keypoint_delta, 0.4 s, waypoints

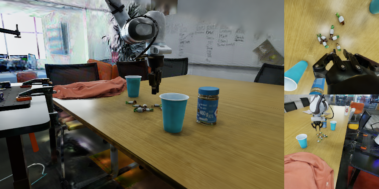R 62 186 858, 0 100 -1, 37 1 93, 36. Camera 267, 0 23 97, 100 0 0

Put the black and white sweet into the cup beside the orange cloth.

R507567504503500505496499498
